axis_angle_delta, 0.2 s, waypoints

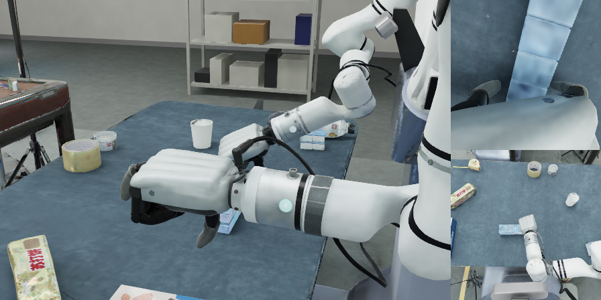R 354 -30 22, 0 0 -100, 96 27 0, 73, tips -1 84 136, -10 145 144, -16 84 81, -32 81 71, -50 77 73. L 335 384 179, 40 -53 -75, 89 3 45, 98, tips 14 72 137, 26 159 141, 29 87 84, 40 81 67, 53 86 53. Camera 107 864 474, 28 -89 -36, -96 -30 0

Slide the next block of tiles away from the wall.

right position: 0.0 -0.1 -0.1; rotation: 0.86 0.14 -0.49 0.3; gripper: 3.8; thumb: 0.1 1.0 -0.9; index: -0.1 -1.2 0.0
left gripper: 9.8; index: 0.0 0.0 0.0
